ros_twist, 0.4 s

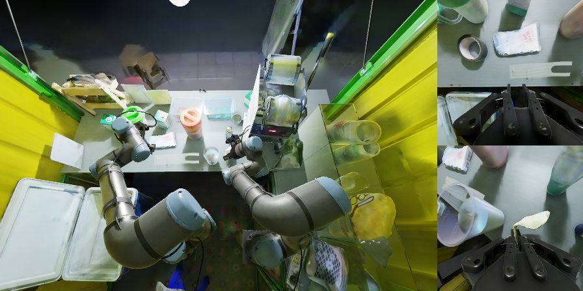R 487 -20 41, 6 42 -90, 54 -78 -32, 7. L 459 422 162, 0 0 -100, 5 -100 0, 30. Camera 118 4 1117, 38 2 -92, 5 -100 -1

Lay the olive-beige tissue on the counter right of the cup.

right_twist: {linear: {x: -0.001, y: -0.001, z: 0.001}, angular: {x: 0.01, y: 0.00, z: 0.00}}
right_gripper: {position: 0.003}
left_twist: {linear: {x: 0.000, y: 0.000, z: 0.000}, angular: {x: 0.00, y: 0.00, z: 0.00}}
left_gripper: {position: 0.030}
